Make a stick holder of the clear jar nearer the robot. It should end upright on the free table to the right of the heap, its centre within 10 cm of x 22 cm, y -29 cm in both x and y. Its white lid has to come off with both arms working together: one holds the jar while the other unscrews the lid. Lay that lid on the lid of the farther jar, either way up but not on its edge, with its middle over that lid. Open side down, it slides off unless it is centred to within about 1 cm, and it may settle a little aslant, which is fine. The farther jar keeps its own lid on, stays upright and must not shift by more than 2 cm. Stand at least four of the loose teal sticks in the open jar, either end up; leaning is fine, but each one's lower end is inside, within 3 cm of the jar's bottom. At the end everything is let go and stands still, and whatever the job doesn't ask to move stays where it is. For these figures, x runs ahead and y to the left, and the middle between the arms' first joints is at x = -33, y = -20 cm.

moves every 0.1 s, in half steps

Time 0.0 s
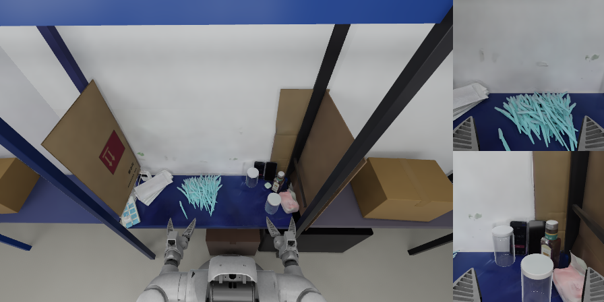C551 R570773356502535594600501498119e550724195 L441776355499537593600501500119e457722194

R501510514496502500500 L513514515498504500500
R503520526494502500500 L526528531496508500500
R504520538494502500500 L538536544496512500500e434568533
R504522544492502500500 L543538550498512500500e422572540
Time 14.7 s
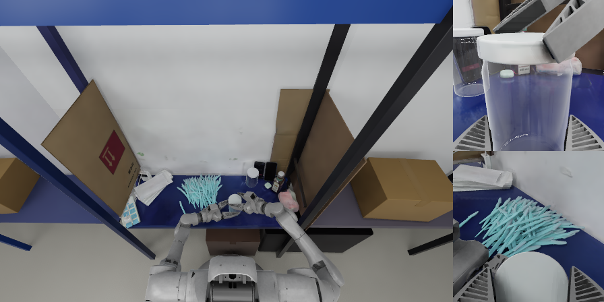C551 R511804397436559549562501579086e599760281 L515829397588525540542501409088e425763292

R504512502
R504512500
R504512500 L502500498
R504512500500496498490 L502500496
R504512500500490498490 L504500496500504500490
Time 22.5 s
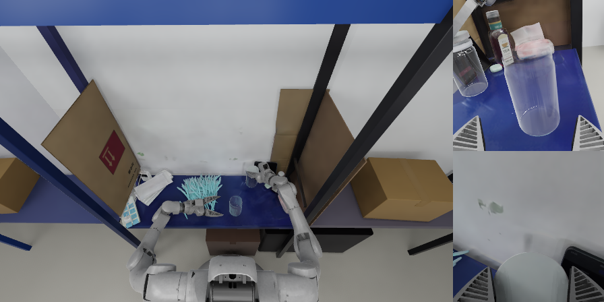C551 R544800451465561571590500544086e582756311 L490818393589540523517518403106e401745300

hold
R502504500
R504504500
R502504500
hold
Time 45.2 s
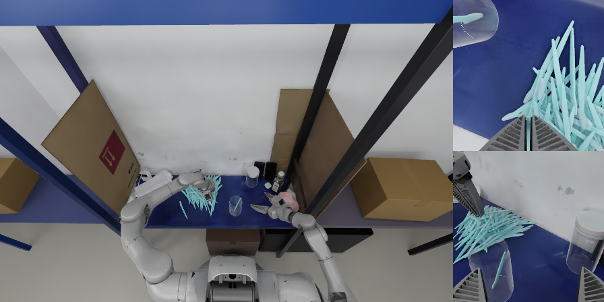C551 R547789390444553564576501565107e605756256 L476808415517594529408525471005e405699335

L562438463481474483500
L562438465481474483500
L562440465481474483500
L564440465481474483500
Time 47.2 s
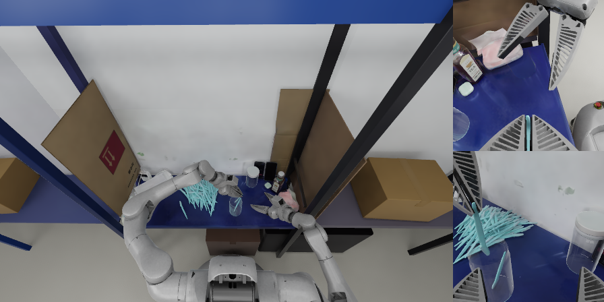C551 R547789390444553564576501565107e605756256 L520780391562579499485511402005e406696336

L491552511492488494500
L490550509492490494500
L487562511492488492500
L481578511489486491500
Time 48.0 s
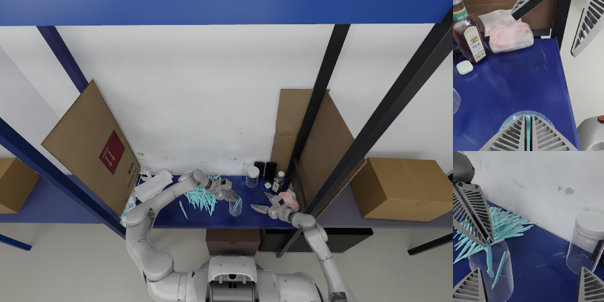C551 R547789390444553564576501565107e605756256 L516800395568574500499502400005e406709333

L498546494
L502532496
L500520498500500500514
L498512498500500500510
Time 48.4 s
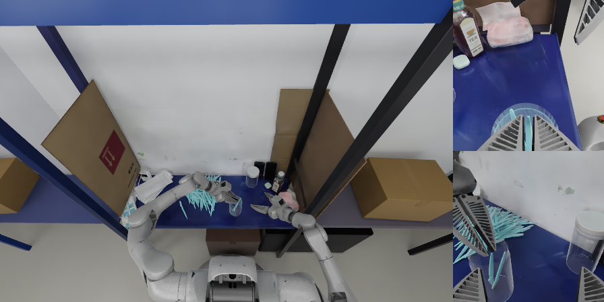C551 R547789390444553564576501565107e605756256 L516804394568573500499501400012e407712333

L498508498500500500505
L498508500
L498508500
L498508500
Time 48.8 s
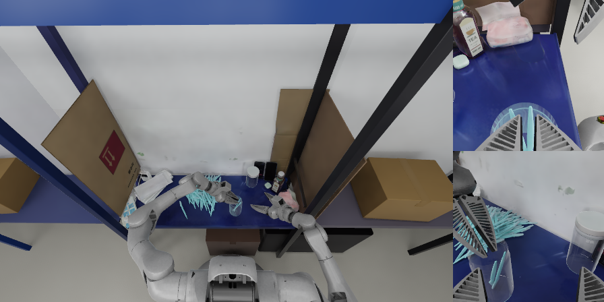C551 R547789390444553564576501565107e605756256 L516804394568573500499501400014e407712333

L494472500
L492438500
L494446504
L498480502
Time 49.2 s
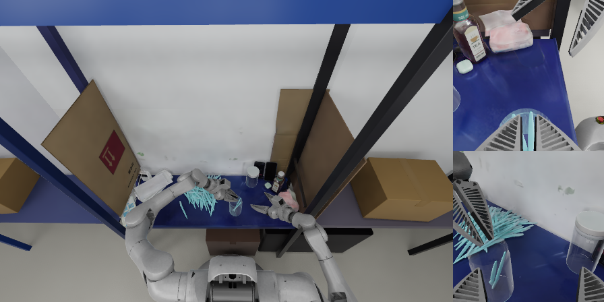C551 R547789390444553564576501565107e605756256 L515797394568573500499501400014e405709332

L500496498
L500496498
L500496500
L502496498
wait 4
L490500507506506506500
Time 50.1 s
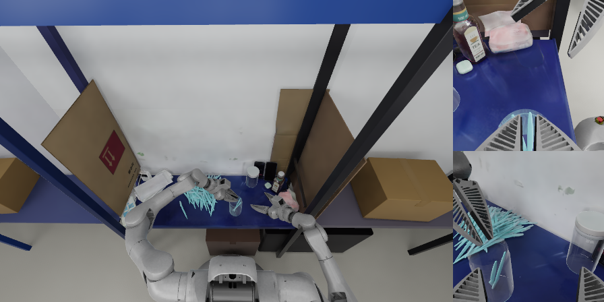C551 R547789390444553564576501565107e605756256 L514797394567574500498501400014e405709333

L481502511511512509500
L473502517517520513500
L467504524521524517500
L467500526521524519500
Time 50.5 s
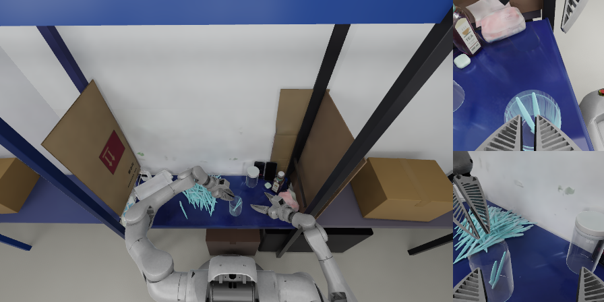C551 R547789390444553564576501565107e605756256 L508798397559581499483512402014e406705334

L465500526521526519500
L465500528521526517500
L465502526521526517500
L465504524521526519500
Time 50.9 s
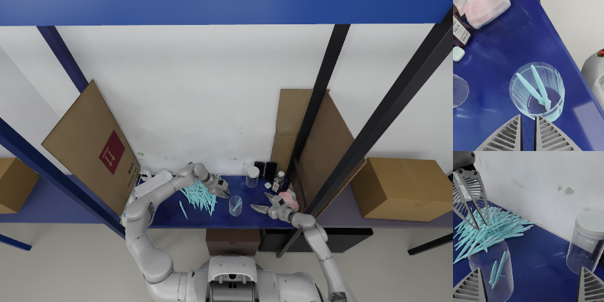C551 R547789390444553564576501565107e605756256 L500799402548588502464522409014e408701337

L465506524521526519500
L465510526521526519500
L463514526521526519500e506470508
L465516524521526517500e506470508
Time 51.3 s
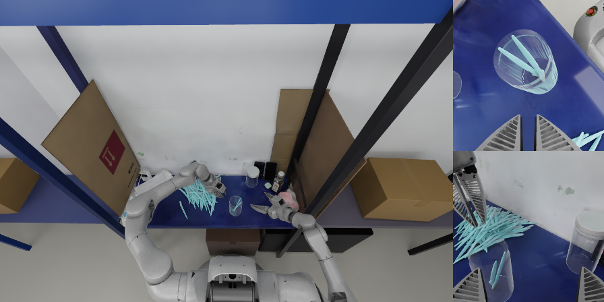C551 R547789390444553564576501565107e605756256 L493803405537593505447526420014e409697338

L464506536525526517500
L462514532523524517500
L463520524521526517500
L463524522521526519500
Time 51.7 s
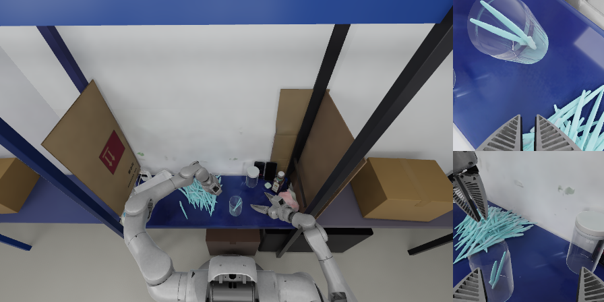C551 R547789390444553564576501565107e605756256 L485806411527595515430530436014e409695339

L465522524521526519500
L465522524519526517500
L465522524519526517500
L463524524521526519500
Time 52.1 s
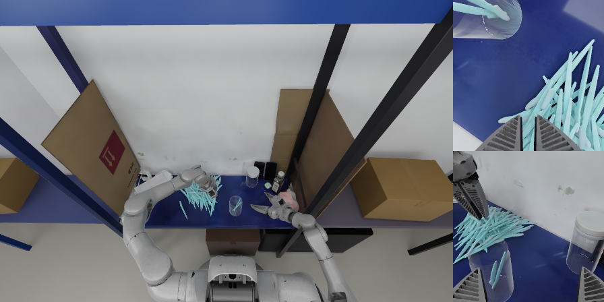C551 R547789390444553564576501565107e605756256 L476811417516595526414527457014e409694338

L465524522521526517500
L469524518519524515500
L475522513515520515500
L482520507511516511500
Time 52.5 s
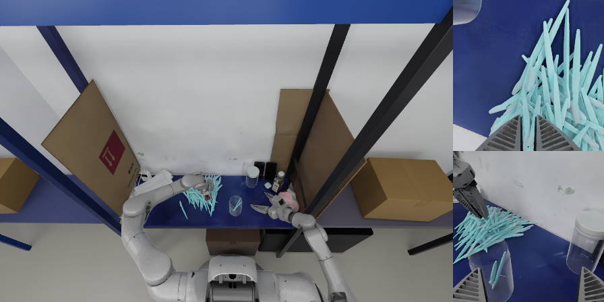C551 R547789390444553564576501565107e605756256 L470815421510593535406521472014e408695338

L494520504508514508500
L498522500506512508500
L500522496506510506500
L504520494504508504500
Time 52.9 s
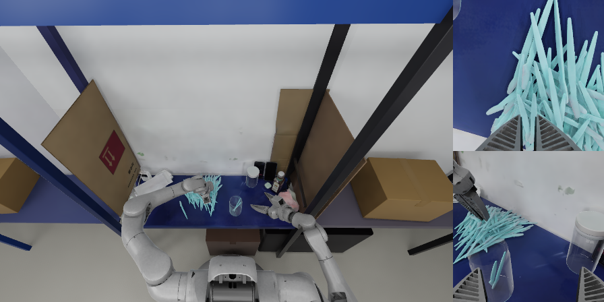C551 R547789390444553564576501565107e605756256 L469818422509591540403518481014e408696338

L502518496504506504500
L502516498504506504500
L504516496502506504500
L502516496502506504500
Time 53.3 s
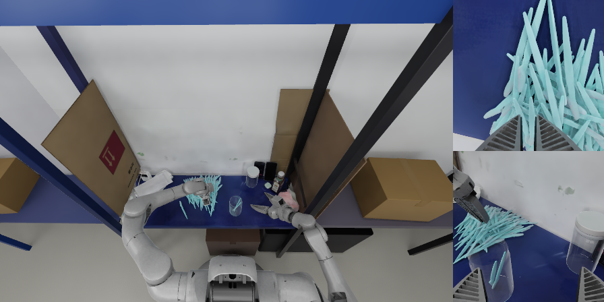C551 R547789390444553564576501565107e605756256 L469820422507590543402515485014e409698338

L502512498
L504510498
L504506498
L502506498
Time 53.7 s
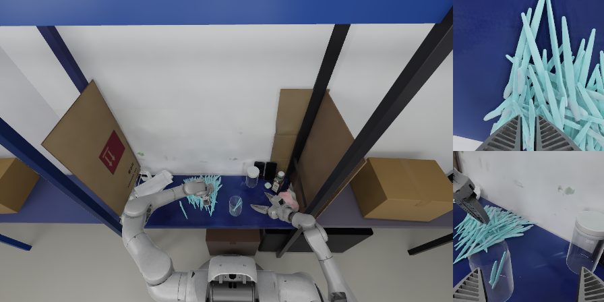C551 R547789390444553564576501565107e605756256 L469821422507590543402515486014e409698338

L500506498
L500506498
L500504498
hold
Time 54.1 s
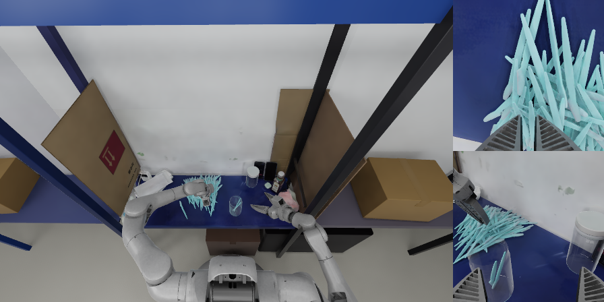C551 R547789390444553564576501565107e605756256 L469821422507590543402514486014e409699338

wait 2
L500522502502498500500
L500540504
L502534500500496500500
L502518500
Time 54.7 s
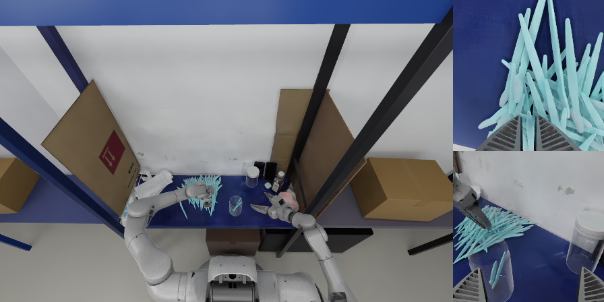C551 R547789390444553564576501565107e605756256 L469827423507590544402515485014e411702339

L500514500
L498510500498500500495
L500504500498500500495
L502500498500500500495
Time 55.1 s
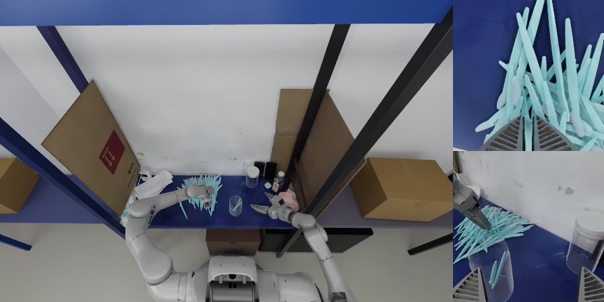C551 R547789390444553564576501565107e605756256 L469829423506590544402514484008e412702339

L502498498500500500495
L500500498500500500495
L498500498500500500495
L498500498500500500495
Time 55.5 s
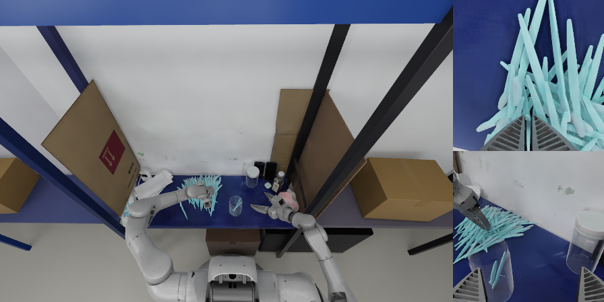C551 R547789390444553564576501565107e605756256 L469828423507590544402515484005e411702339

L500500498500500500495
L500470500500500500508
L500440500
L500450506
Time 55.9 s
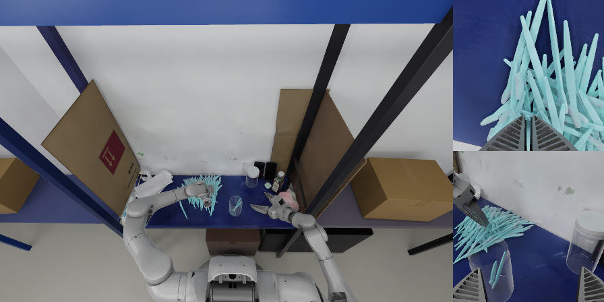C551 R547789390444553564576501565107e605756256 L469824422506590543402514484005e410700338

L500478508
L500494502
L502494502
L500494502
L502496502
L502496502
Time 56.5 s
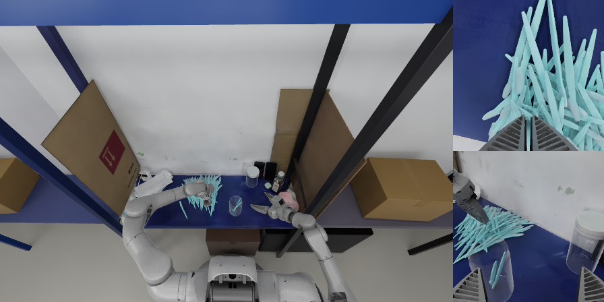C551 R547789390444553564576501565107e605756256 L469821422506590544402515484005e409699338

hold
hold
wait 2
L515484489494494496500
L531468480489486491500
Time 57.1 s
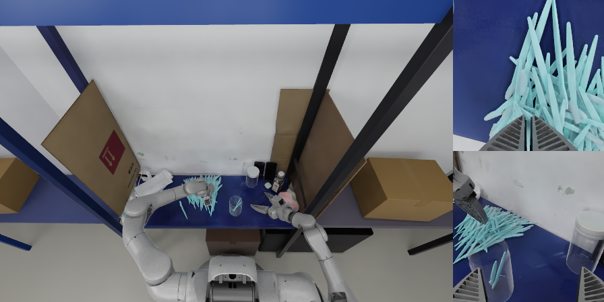C551 R547789390444553564576501565107e605756256 L471819421507591541403516480005e409698338

L551446475485480485500
L558436467483474483500
L562430469483474483500
L560434465481474481500
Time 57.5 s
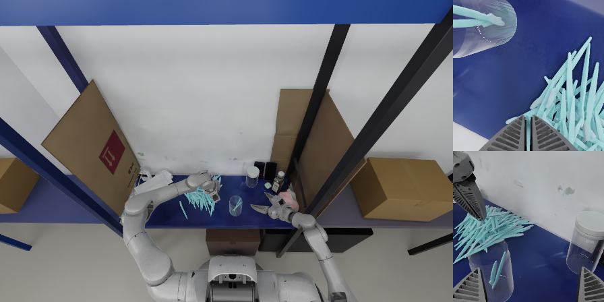C551 R547789390444553564576501565107e605756256 L481808414511594531410523463005e410694339

L560434467481472481500
L560434467481472483500
L562434465481472483500
L562434465481472481500e512464507
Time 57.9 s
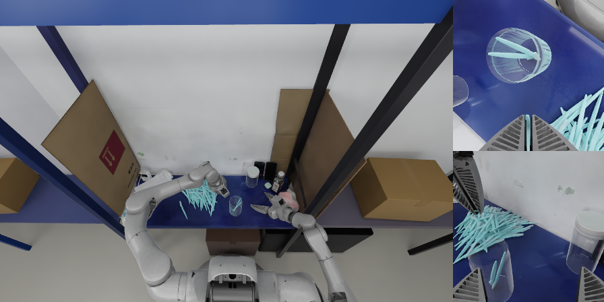C551 R547789390444553564576501565107e605756256 L495793404521596518425527439005e411690340

L560434465481472481500e512458507
L559426477485472483500
L563428473483472483500
L560434465481472483500
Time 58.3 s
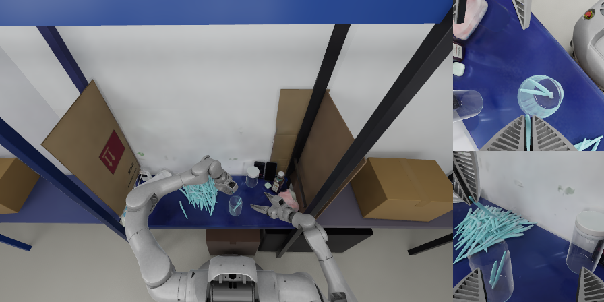C551 R547789390444553564576501565107e605756256 L508778397531594510443527422005e413684341

L560436465481472483500e510466503
L558438463479472483500e510462501
L551446481483472483500
L543466486483472481500
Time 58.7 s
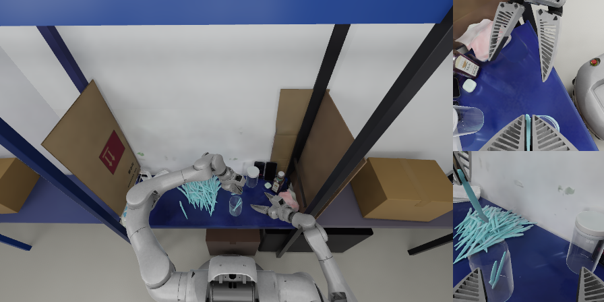C551 R547789390444553564576501565107e605756256 L520766390543590503463521409005e415681341

L522522497481470481500
L503566512479470483500e486554497
L487584519479474487500e488558495
L483582523485480489500
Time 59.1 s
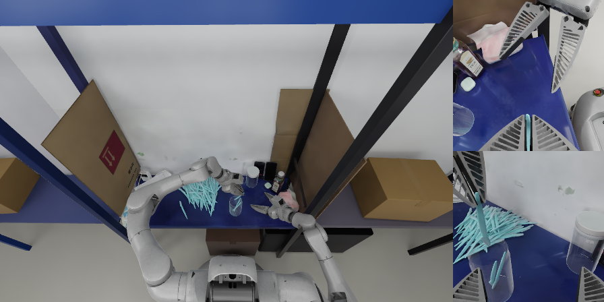C551 R547789390444553564576501565107e605756256 L522774391552585501481513403005e413688341

L485580521485482489500
L487556513490488493500
L485554511492490494500
L483564515492488492500
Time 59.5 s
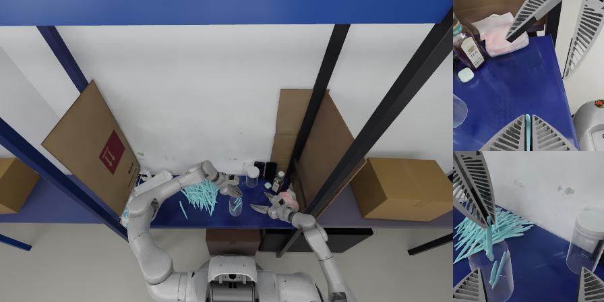C551 R547789390444553564576501565107e605756256 L520787395558581500491506401005e411697339

L477578517490486493500
L483552511494490496500
L486552507496494498500
L488560507496494496500
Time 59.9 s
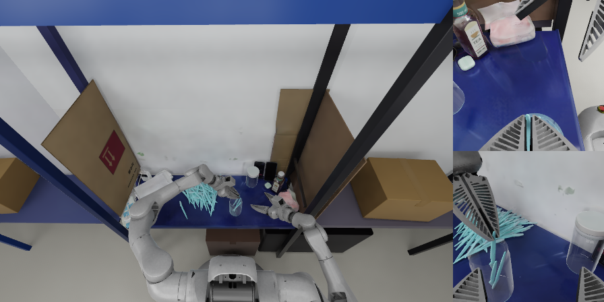C551 R547789390444553564576501565107e605756256 L517796397561579500497503400005e411703338

L490560505496494498500e504542494
L494544500e504532496
L498536492
L496524496500500502514
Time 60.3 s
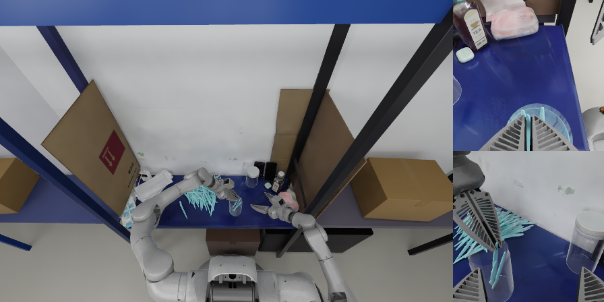C551 R547789390444553564576501565107e605756256 L516804398562579500499501400007e412708337

L496514498500500502510
L498510500500500500505
L498510500
L496510498
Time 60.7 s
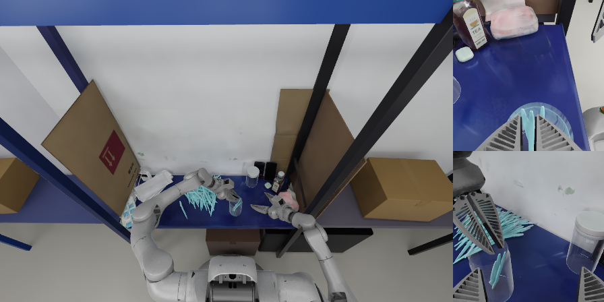C551 R547789390444553564576501565107e605756256 L516805398562578500499501400015e411708337

L496508498
L494472500
L492436500
L494446504
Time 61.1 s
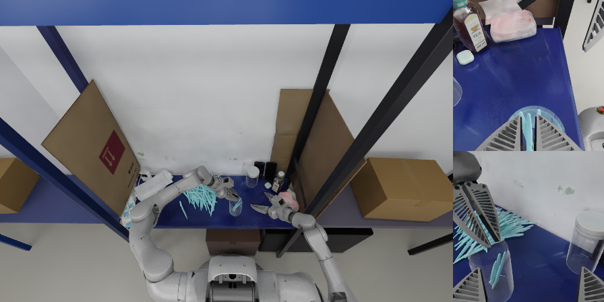C551 R547789390444553564576501565107e605756256 L515799397562579500499501400015e410706337

L496480504
L498496500
L500494500
L500494500
hold
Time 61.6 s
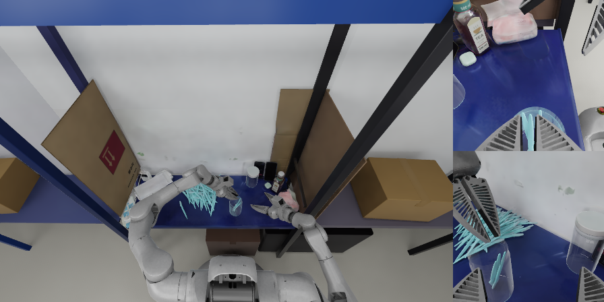C551 R547789390444553564576501565107e605756256 L515797398562579500499501400015e410705337

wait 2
L490500505504506506500
L483502511511514511500
L475502521517520515500
L469502524519524517500
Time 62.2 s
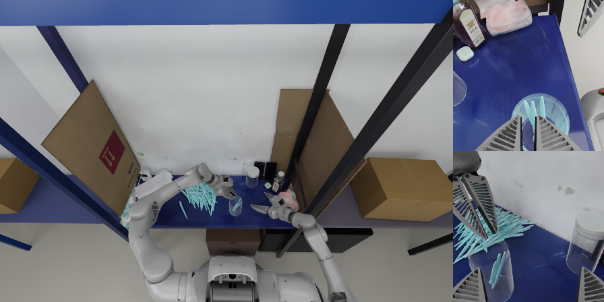C551 R547789390444553564576501565107e605756256 L511798399556583500490506401015e411702338

L467500526521526519500
L467500528521526519500
L467500528521526519500
L467504526521526519500
